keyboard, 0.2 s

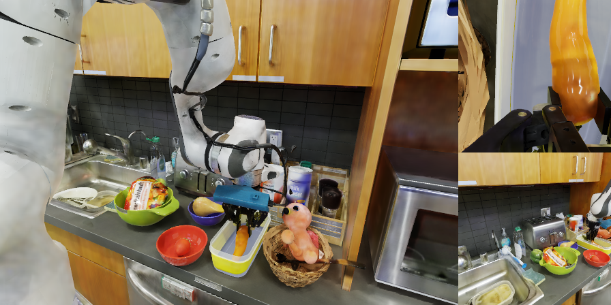R 53 453 622, 0 100 4, -94 -1 34, 30. Camera 502, 1 32 95, 100 -2 0

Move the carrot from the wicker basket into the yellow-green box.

> r1 x25
